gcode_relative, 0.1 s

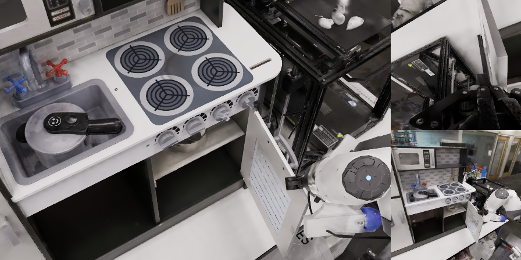R 392 -77 402, 39 -28 -88, 60 80 0, 0. Camera 163 470 1344, 43 -40 -81, -68 -73 0

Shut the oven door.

G91 G1 X6.2 Y11.2 Z-0.7 A-0.3 B-0.7 C0.1 S0.0
